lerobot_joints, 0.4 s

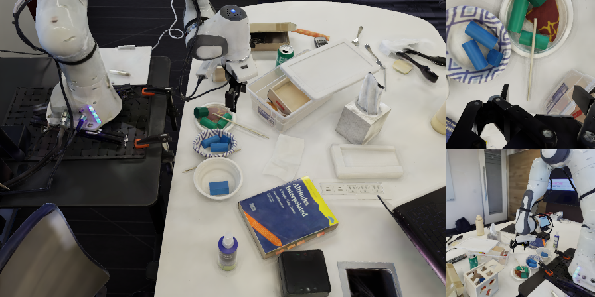R joints 11 27 -2 -148 5 179 27, 434 65 140, 6 1 -100, 40 91 3, 88. Camera 354 -813 1076, 2 59 -81, 100 -3 0
{"j1.pos": 11.4, "j2.pos": 26.9, "j3.pos": -1.8, "j4.pos": -148.2, "j5.pos": 4.7, "j6.pos": 179.0, "j7.pos": 27.5, "grip.pos": 100}

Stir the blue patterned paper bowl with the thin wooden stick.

{"j1.pos": 11.2, "j2.pos": 27.1, "j3.pos": -1.7, "j4.pos": -147.8, "j5.pos": 4.8, "j6.pos": 179.1, "j7.pos": 27.4, "grip.pos": 100}
